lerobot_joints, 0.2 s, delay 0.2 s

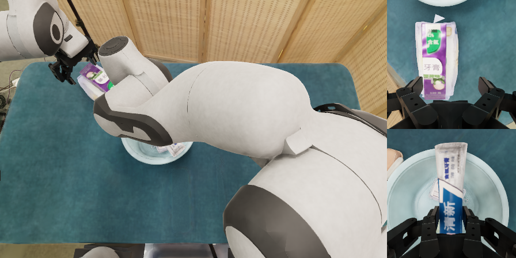R joints 21 26 21 -109 -13 121 136, 440 119 131, -14 -15 -98, -74 67 0, 36. L joints 13 14 -3 -115 1 129 87, 583 359 202, -1 0 -100, -85 53 0, 85. Camera 142 -19 858, 38 2 -93, 6 -100 1
{"right_j1.pos": 20.6, "right_j2.pos": 26.3, "right_j3.pos": 21.4, "right_j4.pos": -109.3, "right_j5.pos": -12.6, "right_j6.pos": 121.4, "right_j7.pos": 135.8, "right_grip.pos": 42, "left_j1.pos": 13.2, "left_j2.pos": 14.2, "left_j3.pos": -2.8, "left_j4.pos": -115.4, "left_j5.pos": 0.6, "left_j6.pos": 129.3, "left_j7.pos": 87.4, "left_grip.pos": 100}

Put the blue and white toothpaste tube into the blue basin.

{"right_j1.pos": 22.4, "right_j2.pos": 35.7, "right_j3.pos": 19.2, "right_j4.pos": -101.9, "right_j5.pos": -15.5, "right_j6.pos": 122.8, "right_j7.pos": 136.3, "right_grip.pos": 0, "left_j1.pos": 13.2, "left_j2.pos": 14.2, "left_j3.pos": -2.8, "left_j4.pos": -115.4, "left_j5.pos": 0.6, "left_j6.pos": 129.3, "left_j7.pos": 87.4, "left_grip.pos": 100}
